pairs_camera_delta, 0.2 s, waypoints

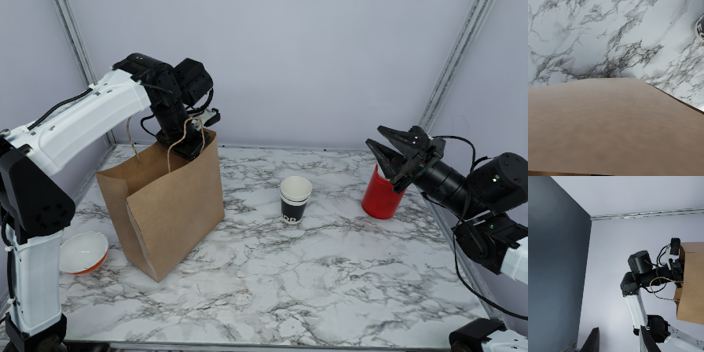R 202 -67 514, -77 -62 17, -35 63 69, 29. L -166 -42 689, 7 50 86, 85 42 -32, 6. Camera 682, 4 -75 -66

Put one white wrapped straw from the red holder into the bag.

R: rotation rx=+0.1 ry=+0.0 rz=+0.0 grip=+1 | L: position x=-1 y=+0 z=-1 rotation rx=+0.0 ry=+0.0 rz=-0.2 grip=+1
